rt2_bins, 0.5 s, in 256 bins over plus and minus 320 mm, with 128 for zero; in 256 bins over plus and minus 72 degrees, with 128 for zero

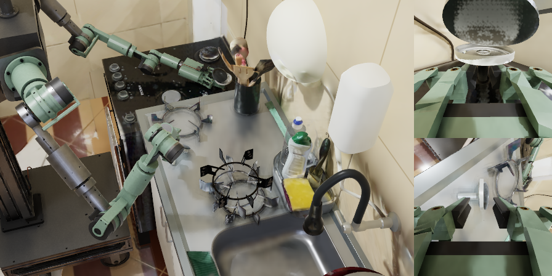R 387 -443 89, 27 51 -81, 48 66 58, 39. L 720 27 -112, 76 -63 -17, -64 -77 -1, 19. Camera 147 -1614 1430, 20 65 -74, 96 -29 0

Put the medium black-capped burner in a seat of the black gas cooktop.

0 129 129 127 128 128 128 119 127 127 126 128 128 128 255
